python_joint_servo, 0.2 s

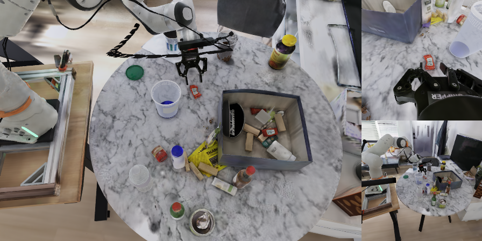R joints 33 57 -3 -84 -44 115 -39, 597 181 40, 11 -70 -70, -99 -16 0, 60. Camera 489 -434 880, 4 45 -89, 100 -7 0
arm.servo_j([0.582, 0.999, -0.058, -1.472, -0.763, 1.999, -0.682])
arm.gripper.move(0.060)

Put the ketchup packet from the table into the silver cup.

arm.servo_j([0.582, 1.008, -0.071, -1.509, -0.803, 2.072, -0.680])
